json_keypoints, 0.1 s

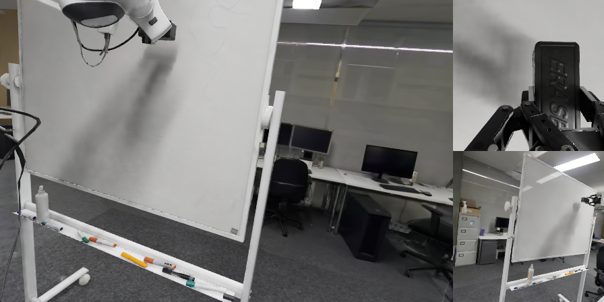R 505 -268 884, 93 36 -4, 4 1 100, 51. Camera -170 -728 685, 95 24 -21, 27 -95 13
{"arm": {"points": [393.1, -310.9, 888.3, 503.7, -268.3, 848.3, 506.3, -267.4, 919.1]}}

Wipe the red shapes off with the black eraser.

{"arm": {"points": [359.3, -343.8, 840.3, 466.9, -300.0, 806.7, 471.8, -299.5, 836.9]}}
